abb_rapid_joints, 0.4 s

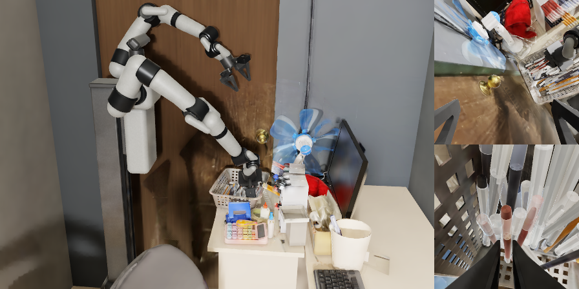R joints -57 -9 -119 -33 -120 7 20, 460 69 46, 17 52 -83, -98 2 -19, 11. L joints -151 34 -126 -100 120 37 -6, 399 144 493, 56 -1 -83, -52 -78 -34, 89. Camera 497 -1751 909, -10 93 -34, 99 11 0
T_ROB_R: MoveAbsJ [-57.3,-9.1,-119.0,-33.1,-120.0,7.1,19.6], vmax, fine, tool0;
T_ROB_R: g_MoveTo 11.5;
T_ROB_L: MoveAbsJ [-151.2,34.4,-126.2,-99.6,120.4,36.7,-6.3], vmax, fine, tool0;
T_ROB_L: g_MoveTo 89.4;

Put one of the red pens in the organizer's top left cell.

T_ROB_R: MoveAbsJ [-57.2,-10.0,-119.7,-32.5,-119.4,7.5,19.6], vmax, fine, tool0;
T_ROB_R: g_MoveTo 13.0;
T_ROB_L: g_MoveTo 89.3;
